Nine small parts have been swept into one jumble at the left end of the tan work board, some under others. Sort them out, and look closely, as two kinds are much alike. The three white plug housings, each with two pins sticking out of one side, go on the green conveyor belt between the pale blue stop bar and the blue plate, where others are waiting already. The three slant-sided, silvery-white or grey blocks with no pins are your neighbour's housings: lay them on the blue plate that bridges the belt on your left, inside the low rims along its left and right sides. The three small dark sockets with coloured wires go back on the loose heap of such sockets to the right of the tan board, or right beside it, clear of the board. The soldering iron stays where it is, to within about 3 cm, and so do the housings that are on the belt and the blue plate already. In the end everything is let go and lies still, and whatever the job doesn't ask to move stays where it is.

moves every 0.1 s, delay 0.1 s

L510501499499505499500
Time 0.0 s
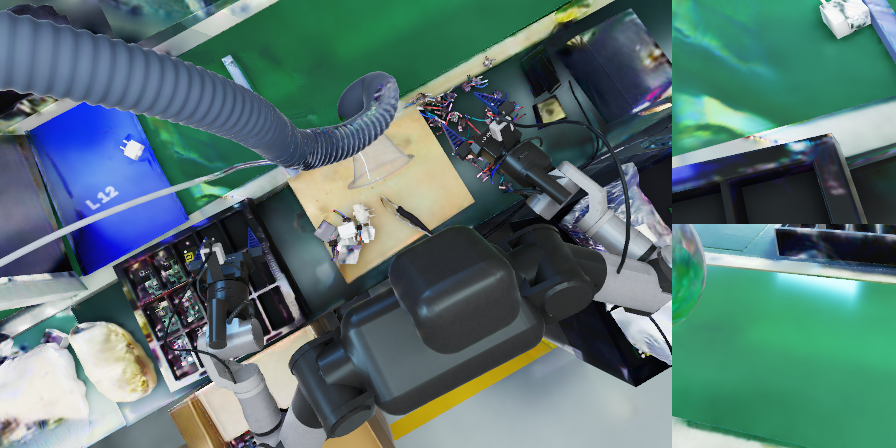C589 R573796327433525569572498570103e659749230 L436802254484558580598496522103e472773142

L519502497497511497500
L528504495495517496500
L535506493493520496500
L539506492493522495500
L541505493493524494500
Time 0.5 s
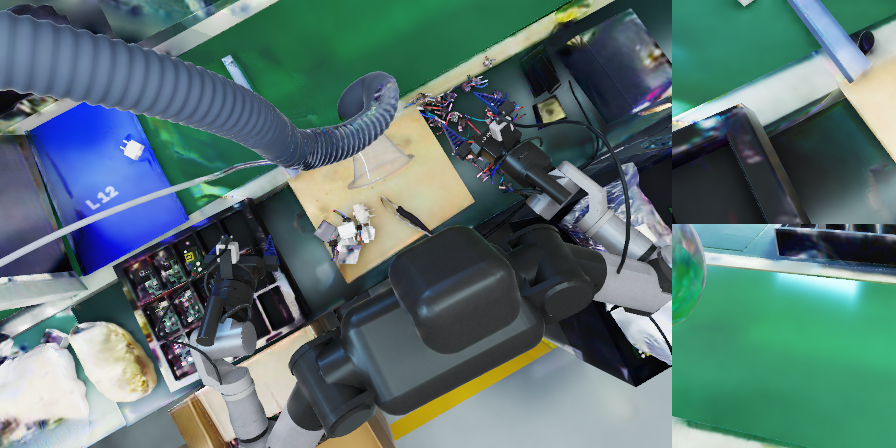C589 R573796327433525569572498570103e659749230 L453803252515565575599489490103e463767142

L540506493493524495500
L541506493493524495500
L540505493493523494500
L538504494494522495500
L533504495495519496500
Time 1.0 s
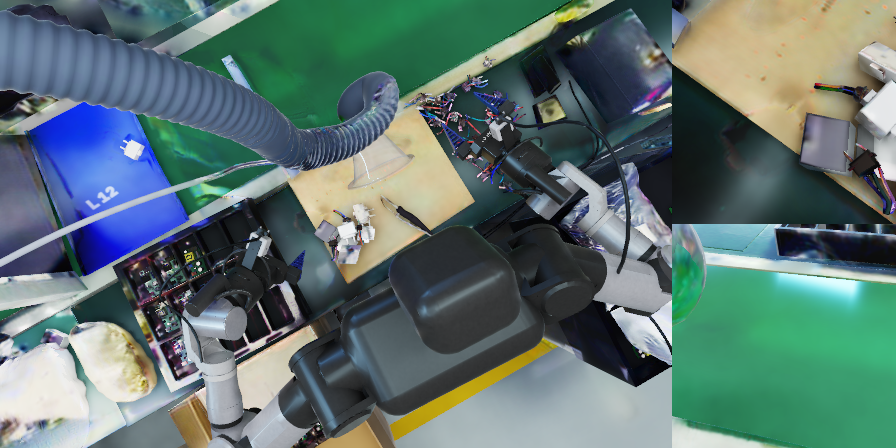C589 R573796327433525569572498570103e659749230 L475806248550569552584476452103e451762150

L529504496495516496500
L522503497496513497500
L518502497497511498500
L509501498499506499500
L502501499
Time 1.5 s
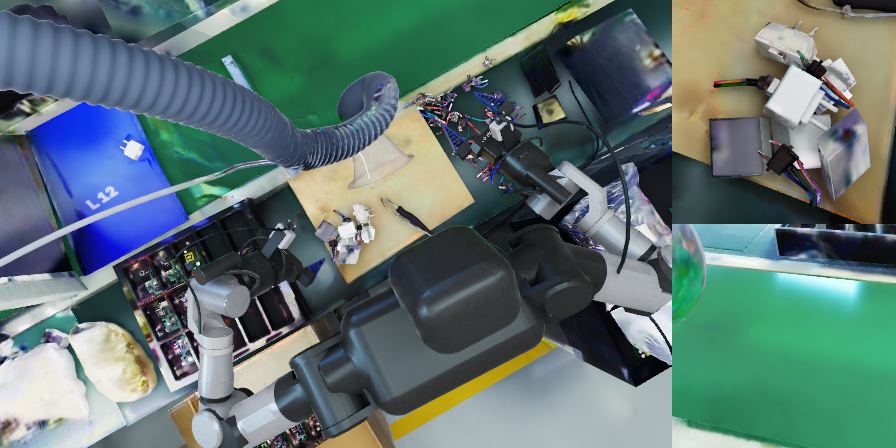C589 R573796327433525569572498570103e659749230 L486807247563569536571469437103e445763159

hold
hold
hold
L505503502495498503463
L510505504491496507463
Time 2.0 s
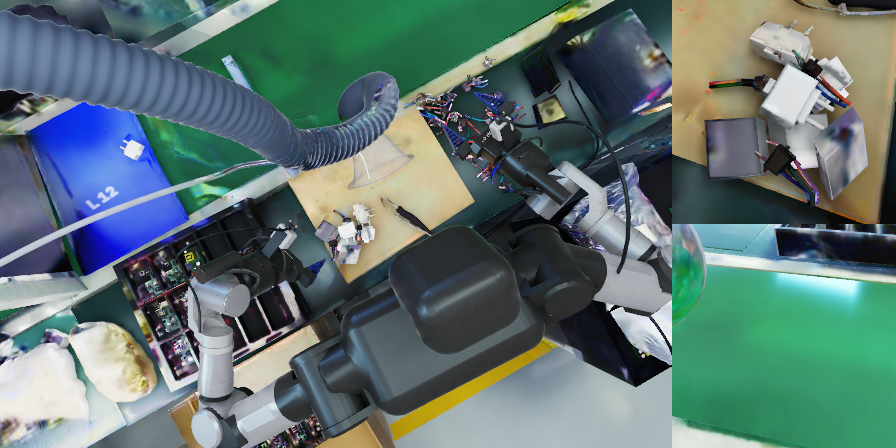C589 R573796327433525569572498570103e659749230 L486808247562570535572468438097e444763161

L518506505487496512476
L522508505484496514494
L525508503484496516500
L526508501484494517500
L527507497485494517500
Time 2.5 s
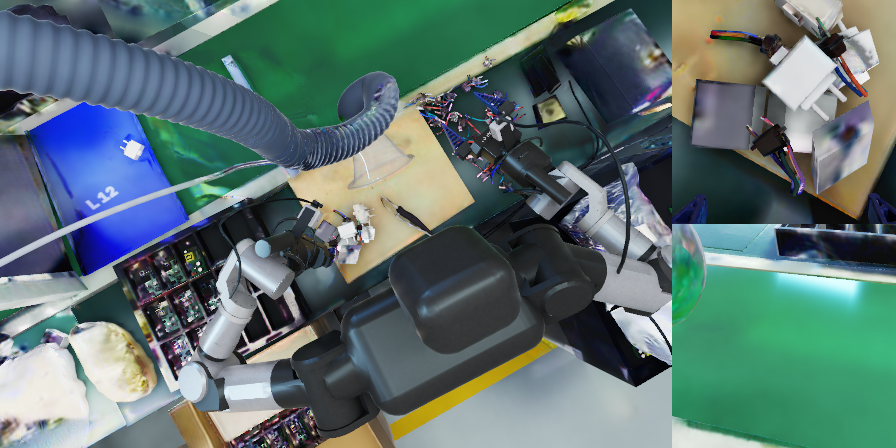C589 R573796327433525569572498570103e659749230 L494813248539590519586472458067e439764183

L526507494486494517500e512499575
L523506490489495515500e514493564
L518506487492495514500
L515505486494496512500
L513503487496497509500e511485535
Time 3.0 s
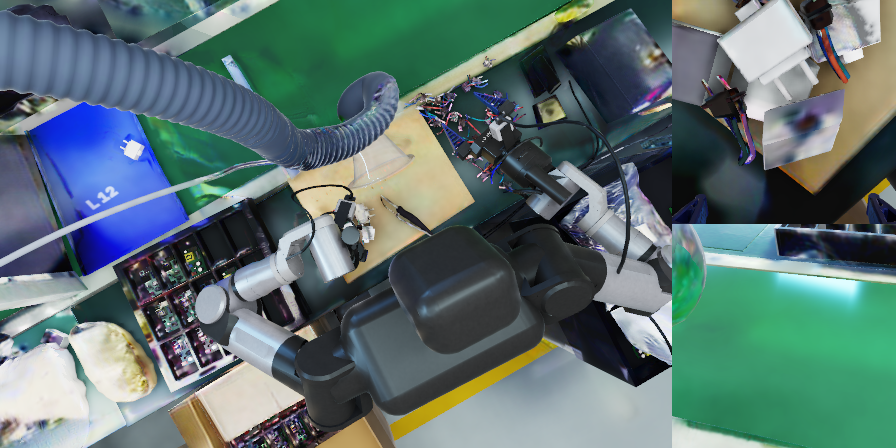C589 R573796327433525569572498570103e659749230 L506816243512599501596489475067e446766215

L505502493498499505500e504487520
hold
hold
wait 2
L502511500501500502500
L504522499501501504500
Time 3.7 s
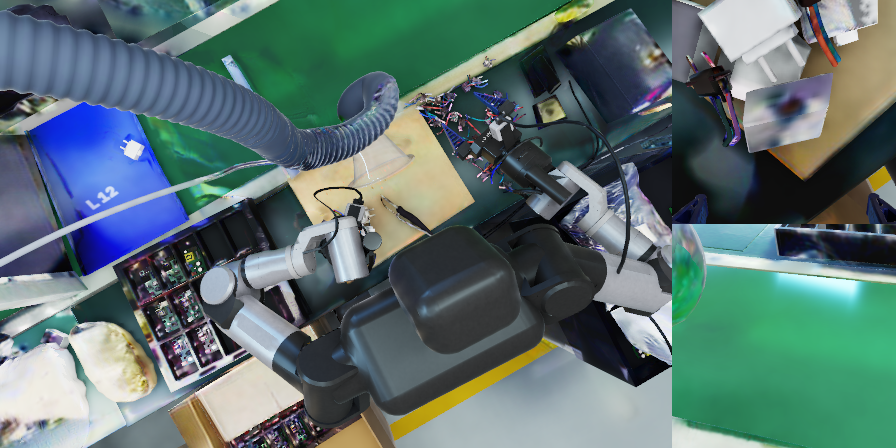C589 R573796327433525569572498570103e659749230 L509818242504600500597496477067e448763223

L504529496499502503500e503499505
L503531497499501502500e500496504
L498528499
L499525498
L500521498e498496502
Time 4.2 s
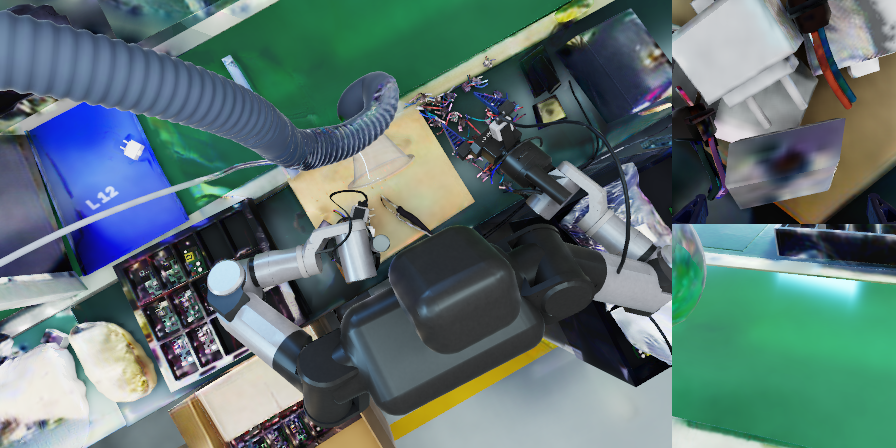C589 R573796327433525569572498570103e659749230 L510833241501600500597499475067e450763224

L500517498e498492506
L497512500
L499508500
L500504500500500500460
L500502500500500500460e499492506
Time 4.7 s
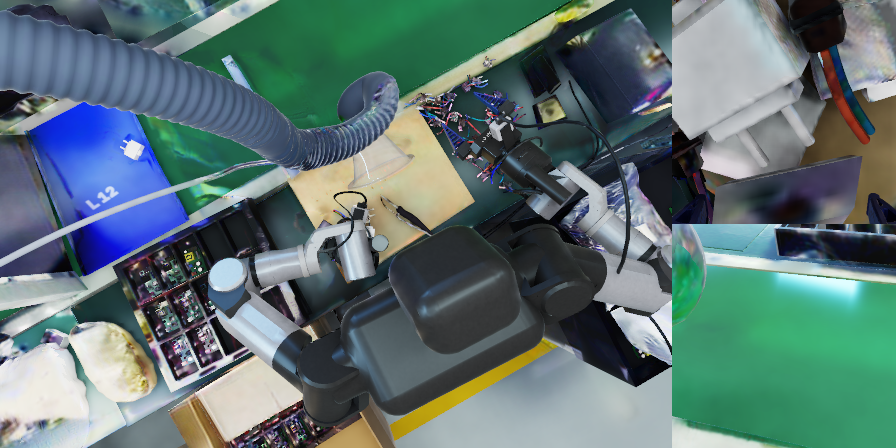C589 R573796327433525569572498570103e659749230 L510838241501600499597499475054e449762225

L500501500500500500460e499492506
L498500500500500501460
L499500499500500500460
L499500500500500500460
hold
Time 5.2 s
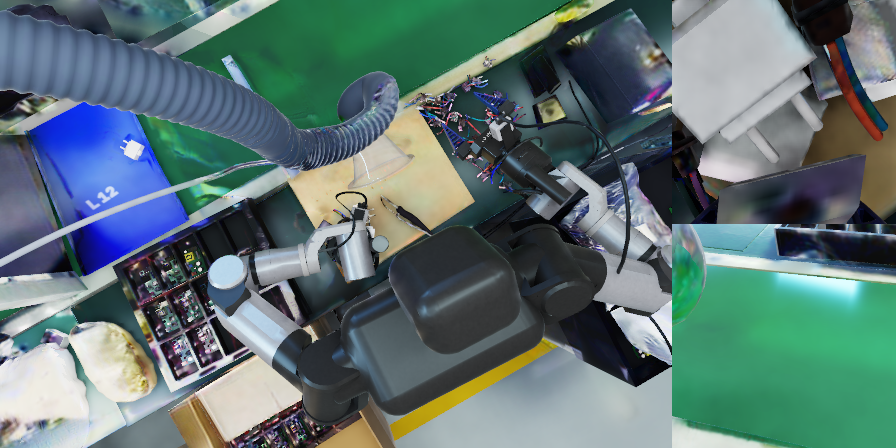C589 R573796327433525569572498570103e659749230 L510839240501600499597499475049e449761226

L500493500
L500485500
L500473501
L500466501
L500461502e496469516
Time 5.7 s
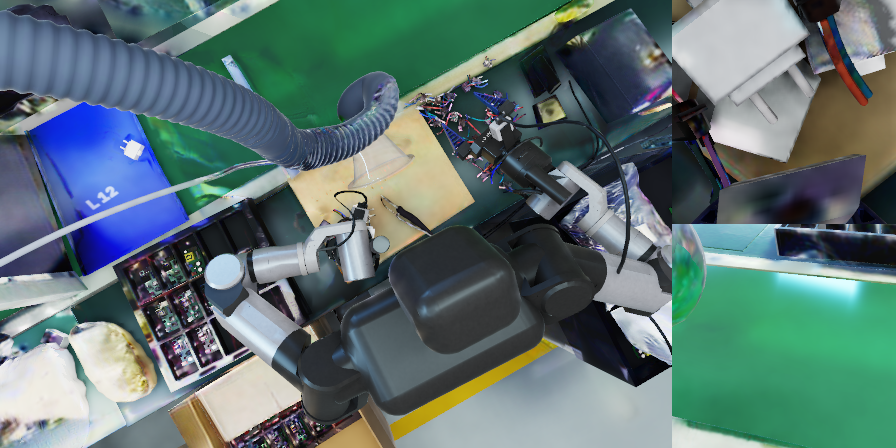C589 R573796327433525569572498570103e659749230 L510829240501600498597499475049e448756228

L500460502e497463518
L500476504
L500493503
hold
hold
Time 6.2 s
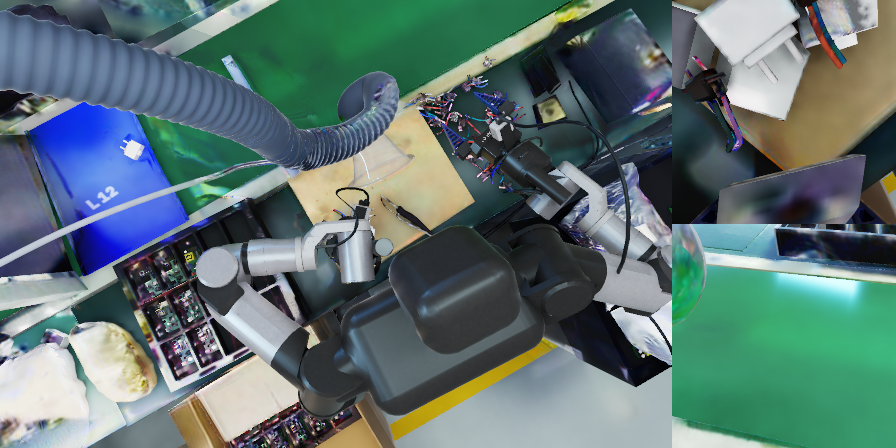C589 R573796327433525569572498570103e659749230 L510819241501600499597499475049e445746229

L485498504501497500490
L470497508502493500490
L454496512504489499490
L444495515505486498490e463474446
L438496516505485498490
L436498517505485499490
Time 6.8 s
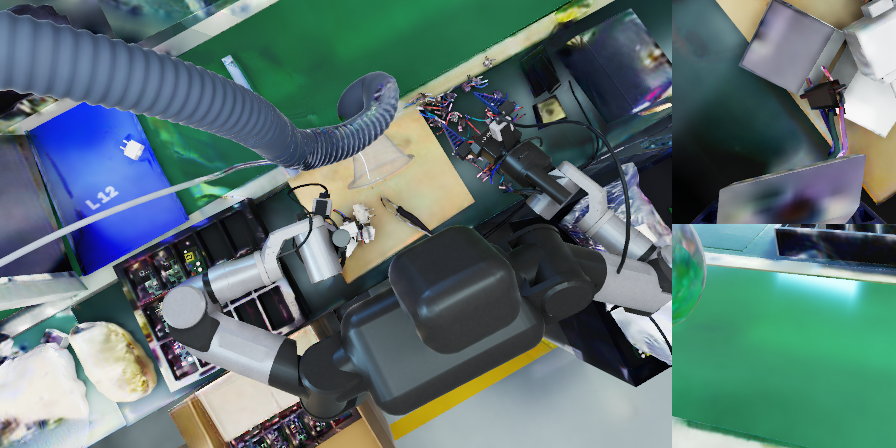C589 R573796327433525569572498570103e659749230 L486817247502600507600498494049e433737211

L435500516505485499490
L434500515505486499490
L433502514506487500490
L433503514506487501490
L433505512505488501490e500497478
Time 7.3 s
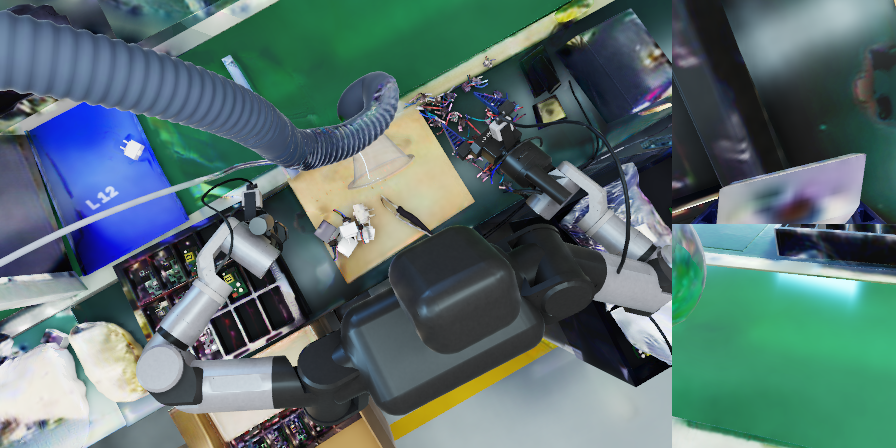C589 R573796327433525569572498570103e659749230 L452817255501598517599497517049e427728190

L432505512506488501490e500501483
L432507510506488502490
L432508509506490503490
L433510508506491503490
L431511507506490503490
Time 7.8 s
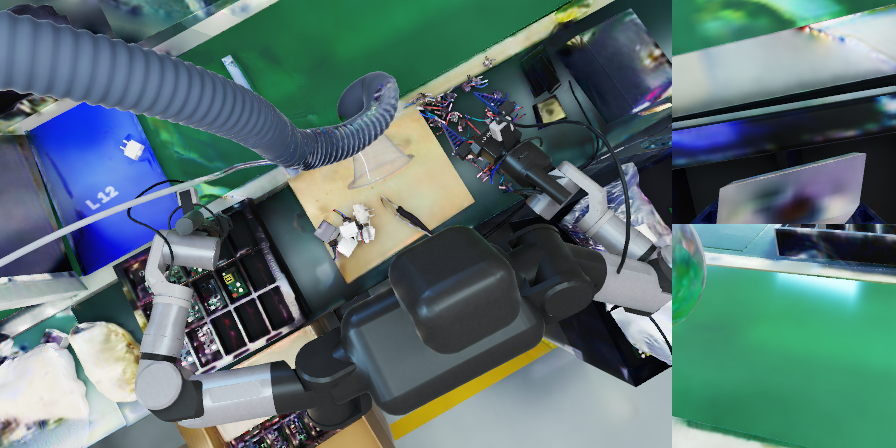C589 R573796327433525569572498570103e659749230 L417821261493596528594497533049e427728185

L436512507506491503490
L439511506506492503490
L448515505505494503490
L454519505504494503490
L467523506502496502490e505530518
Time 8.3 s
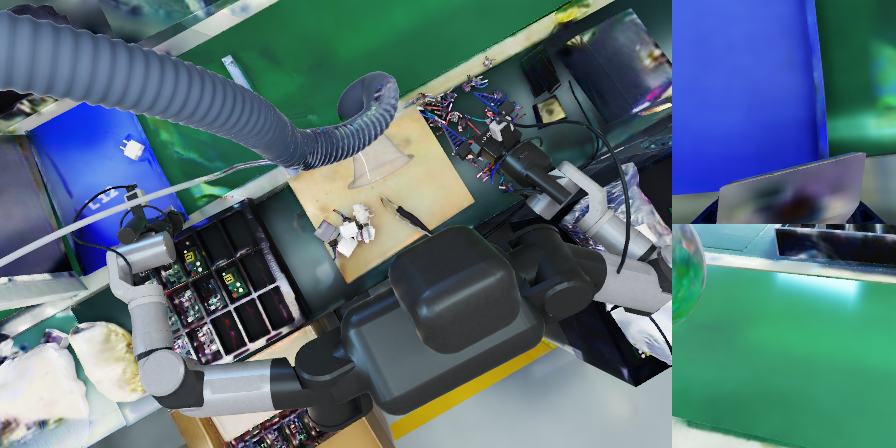C589 R573796327433525569572498570103e659749230 L389828265485592536590498543049e428737189

L474525507502497501490e507530519
L485524505502497500490
L488521503
L494515504
L496511504
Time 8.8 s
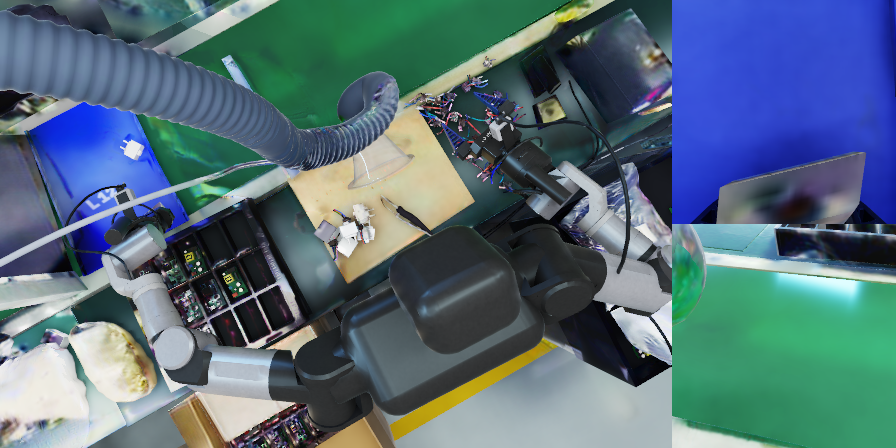C589 R573796327433525569572498570103e659749230 L381839267483591537589499545049e431747197

L497505503500500500516
L499502501500500500516
L500499500500499500513
L500500500
hold
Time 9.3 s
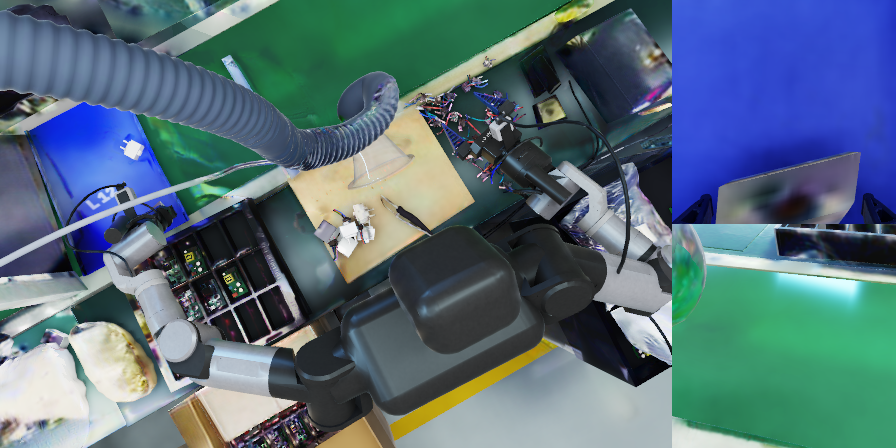C589 R573796327433525569572498570103e659749230 L381841268482591537589498546063e432749199

hold
hold
L505486498500501500500
L510472495500502500500
L527466491499510501500
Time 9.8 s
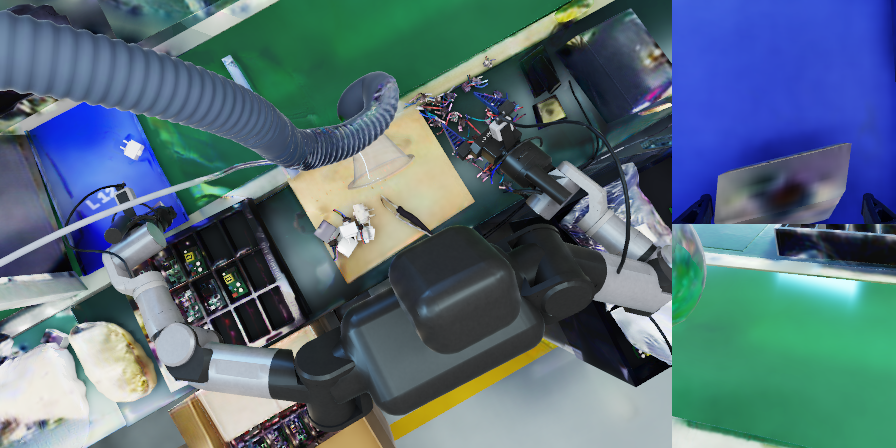C589 R573796327433525569572498570103e659749230 L382835267482591537589499546063e430745195

L546468489498517501500
L561480491497522501500
L568490494496525501500
L570495494496526501500
L568495493497526502500
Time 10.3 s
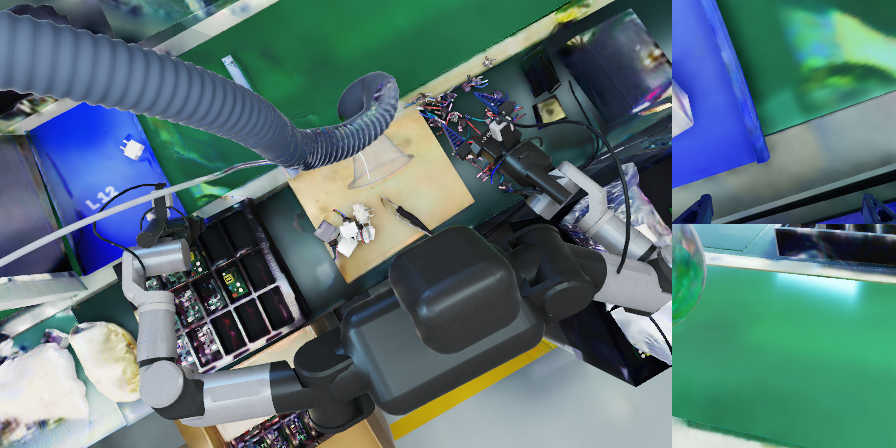C589 R573796327433525569572498570103e659749230 L407825264493593537599502514063e427733183

L569496493497526502500e501497492
L569495493496526501500e500503497
L569494494496526501500
L568493495497526501500
L569493495497526501500
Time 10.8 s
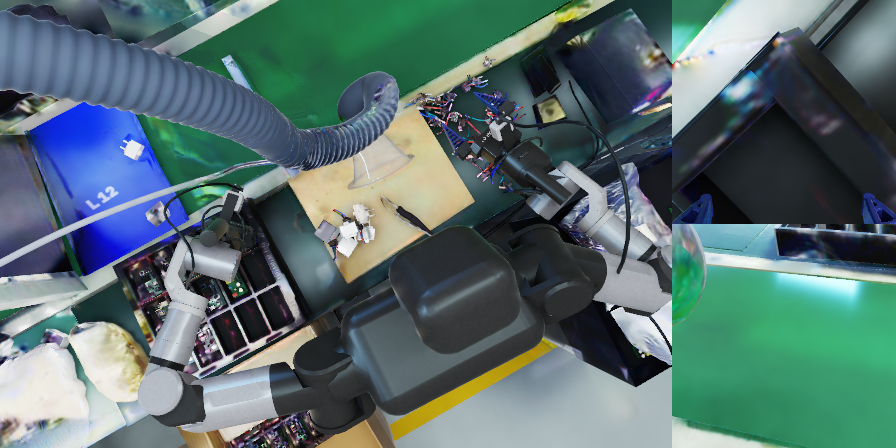C589 R573796327433525569572498570103e659749230 L442823260506595531594505467063e428732182

L567493494497526501500
L568493494497527501500
L567493494497527501500
L566493494497526501500e509530538
L563493494498525502500e514531544
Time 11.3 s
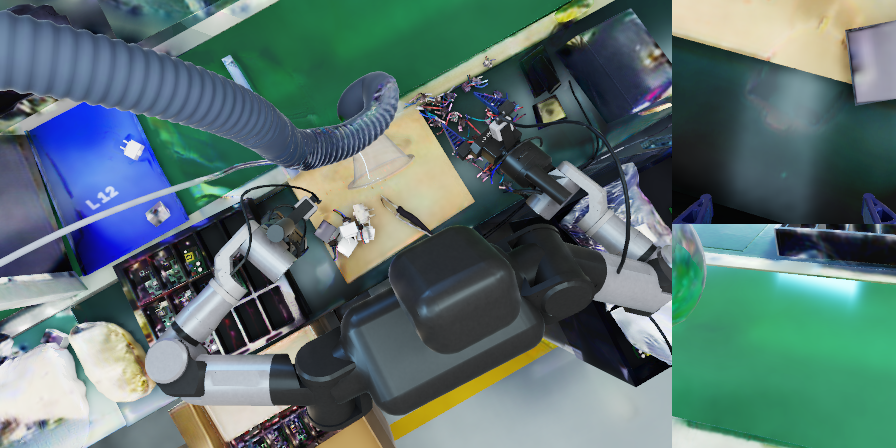C589 R573796327433525569572498570103e659749230 L481819256517597517565502424063e430741197

L556493496498523501500
L548494496498520501500
L537496497498515501500
L529497497499511500500
L514499499499505500500
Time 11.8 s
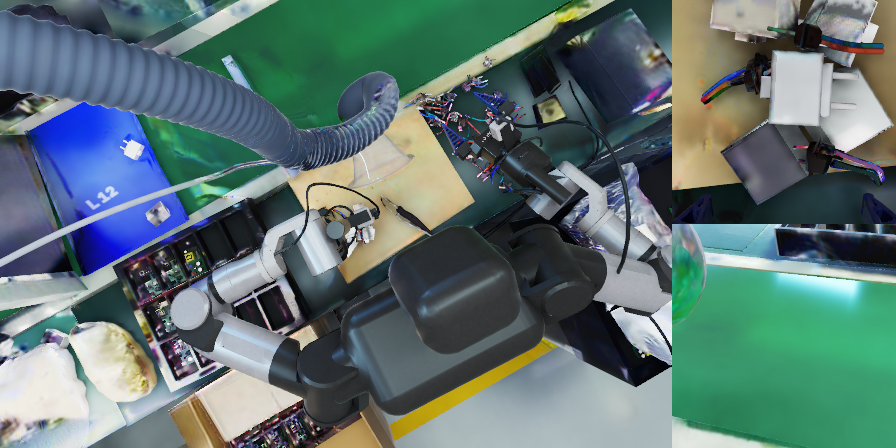C589 R573796327433525569572498570103e659749230 L503817254520598509539500408063e437750214

L503500500
hold
hold
hold
L502512501
L504523502
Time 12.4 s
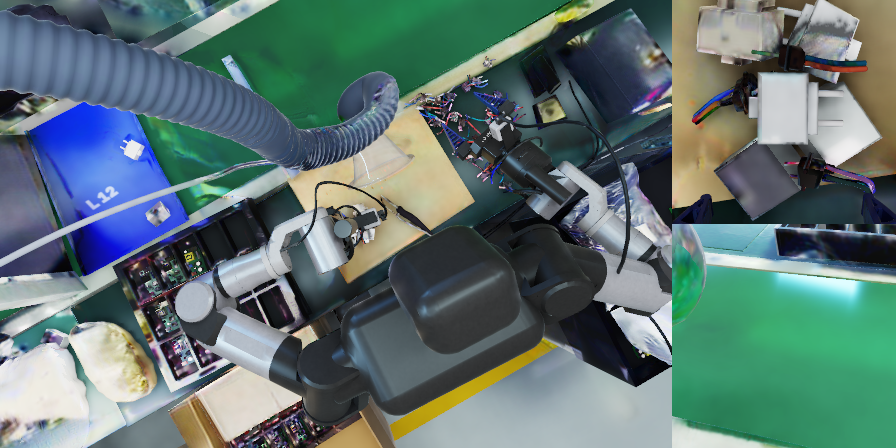C589 R573796327433525569572498570103e659749230 L505818255520598508536500407063e439752217

L506530500
L506533501
L506531501
L505527500
L504521500
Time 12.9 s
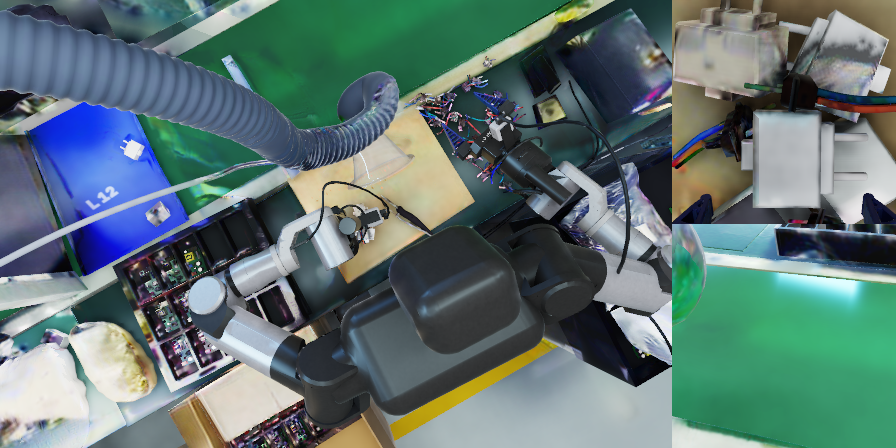C589 R573796327433525569572498570103e659749230 L508833256520598508536500407063e442760217

L504518500
L503513501
L502509500
L501505501501500500460
L501502500500500500460e502505497
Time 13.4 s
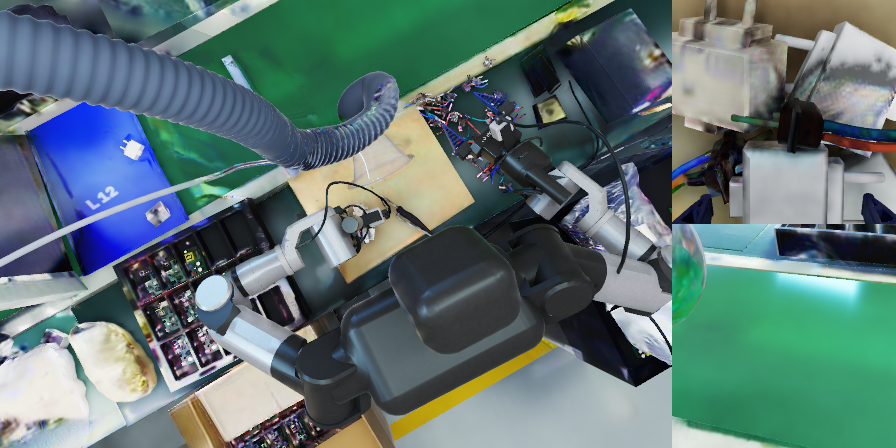C589 R573796327433525569572498570103e659749230 L509839256520598508536500407050e444763216

L501500499500500500460
L500500500500500500460
L500500501500500500460
L500500500500500500460
L498492500
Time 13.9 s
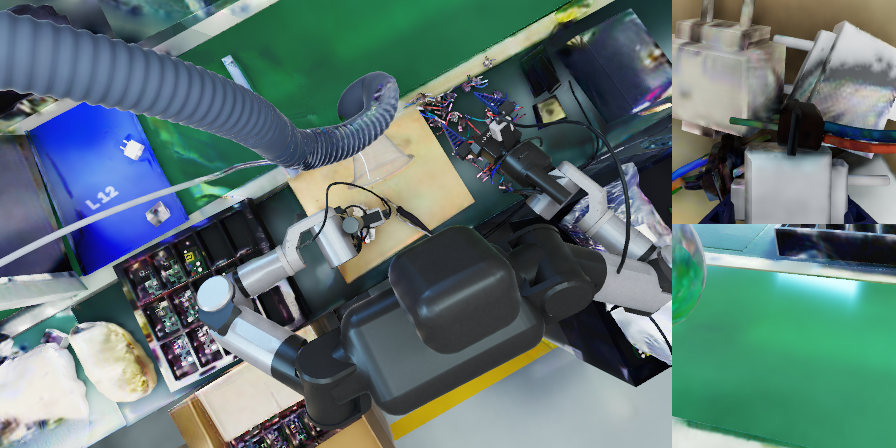C589 R573796327433525569572498570103e659749230 L509839256520598508536500407044e445764216

L497484499
L495472500
L493464498
L492459499
L492458499
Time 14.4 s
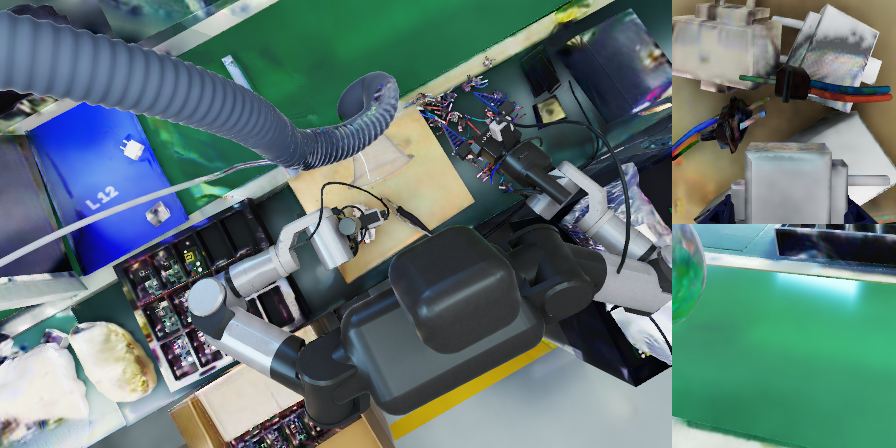C589 R573796327433525569572498570103e659749230 L507825254520598507536499407044e441758216

L495475501
L498492502
hold
hold
L485499502503496498490
L470498505506493495490
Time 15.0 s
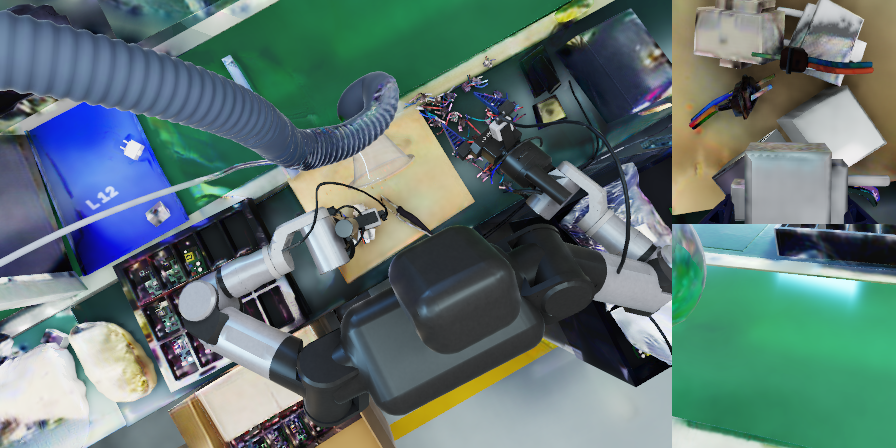C589 R573796327433525569572498570103e659749230 L503819255521597510538501407044e437751211

L454498508509488493490
L444498509511484492490
R488507500495499499500 L437499511512482492490
R475514499489498498500 L436500513511482492490
R457516495483495497460 L434502516510481493490
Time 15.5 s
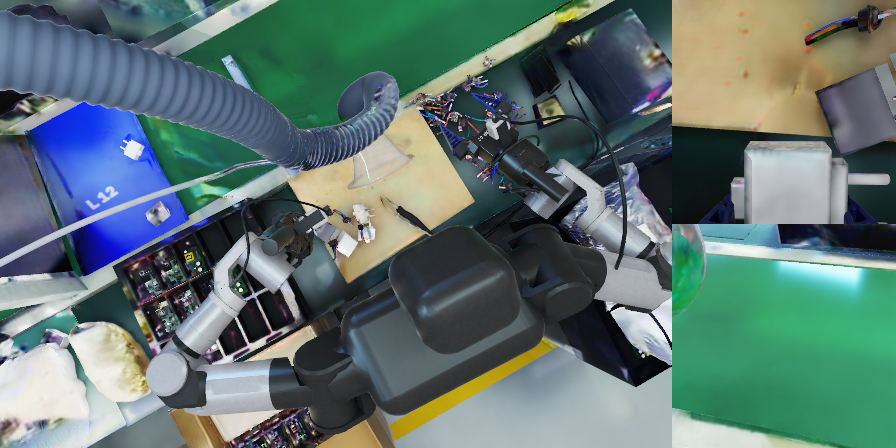C589 R570799327433530568571501570103e658750235 L479817260529590533559511420044e428740185

R446519491479494495460 L434504518509480494490e503487470
R441512484478493494460 L434505520508479495490e503499482
R441505479477492493461 L435506523508479496490
R445492471478491492473 L436507526506479497490
R450481466479491491489 L439508527505478497490
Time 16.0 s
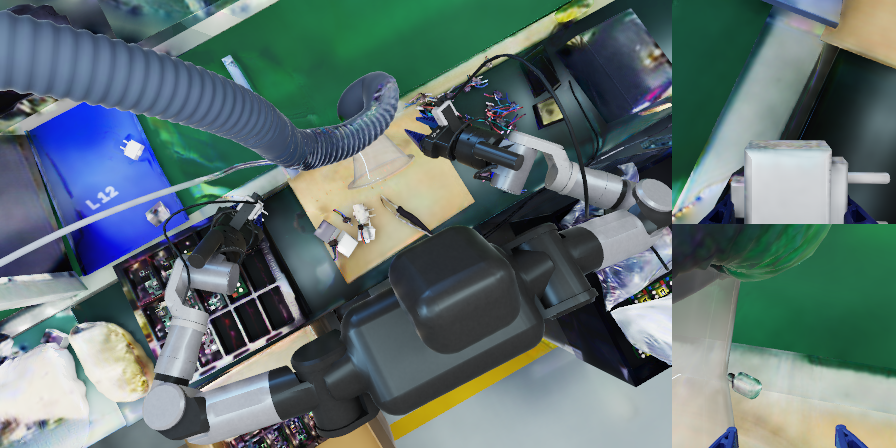C589 R544806319433562541566525571037e650754266 L446819271521580556584514448044e429736174

R458470461482491492500 L440508531504478498490
R465464460486491492500 L442510533503479498490
R472463457488492492500 L448511534501480499490
R475463455489493491500 L452513532499481500490
R478476450491497488500 L463517531499485500490e509528534
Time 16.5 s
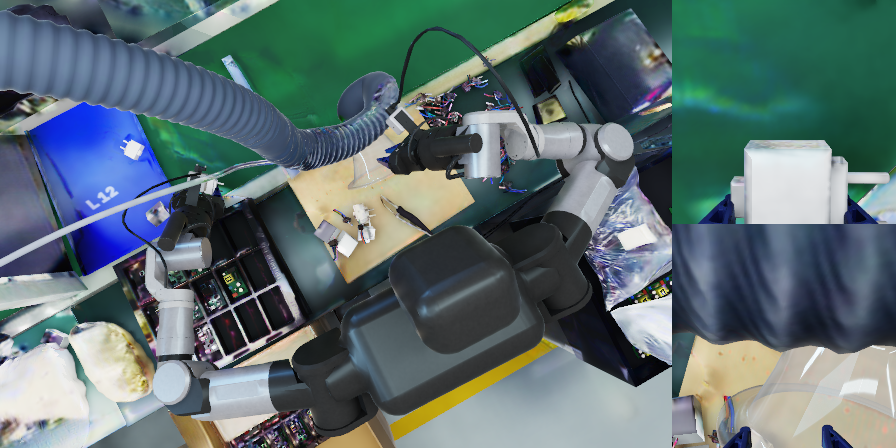C589 R525790294443582506562538569031e622751295 L415825289499577564598513487044e431749185

R478488446492500485500 L471522527499488500490e512528535
R483510444495504481500 L481525522500492499490
R487526449499507479500e416484509 L486525519500495500490
R493538454501508479500e426486499 L492524513
R497544463503510479500 L495520511
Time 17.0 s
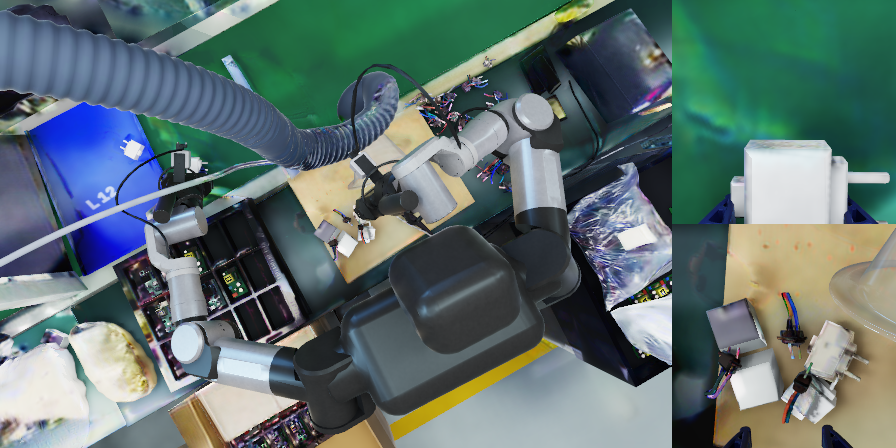C589 R517797267474596503579520557031e584747303 L406837300491577563599512499044e436759200

R500543471504509482500 L496514507
R500538478504508486500e457499484 L498510505
R501530485504506489500e469492488 L498505502500499500516
R501524490504505491500 L500502501500499500516
R501513494502503495500 L500501500500500500514
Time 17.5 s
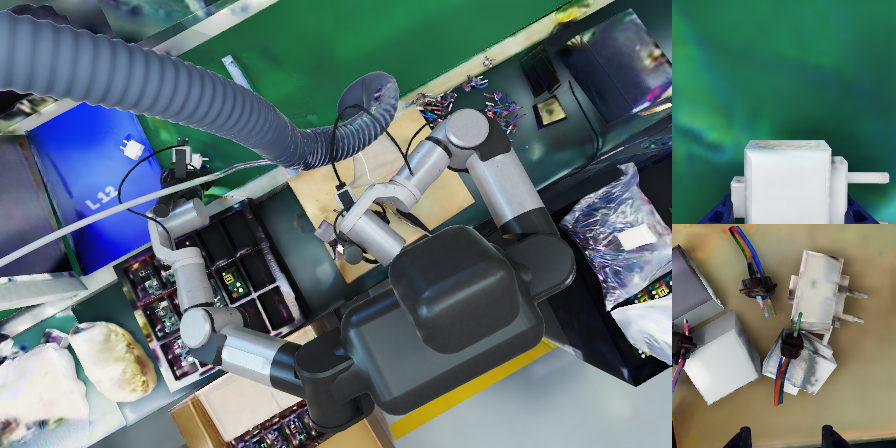C589 R517815255499599511589496546031e562746297 L405842302490578562599512501056e439762205

R500504499e497496500
Re500494502
hold
hold
hold
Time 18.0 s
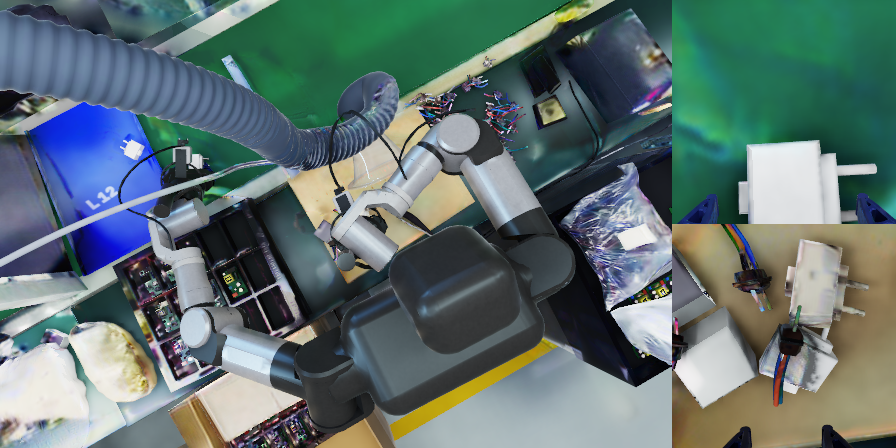C589 R517816255500599512589494545031e560746295 L405842302490578562599512500058e438761204

R501511503 L501489494
R501523505 L502478487
R503531505e507502503 L503467478
R503533505499500500500e506502502 L506461474
R502529506 L506462476
R502526503 L507467479
